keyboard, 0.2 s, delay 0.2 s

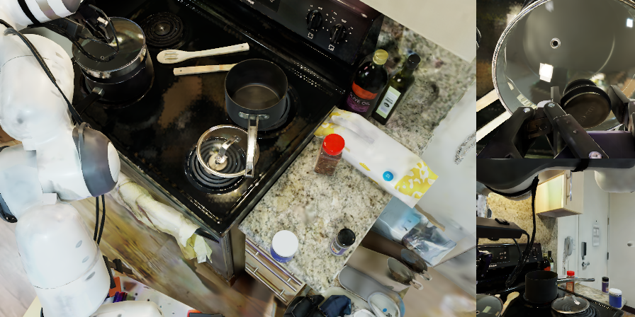R -381 821 789, 9 98 17, -87 0 50, 53. Camera 1003, -1 89 45, 100 1 0

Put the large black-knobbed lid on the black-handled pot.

> x40
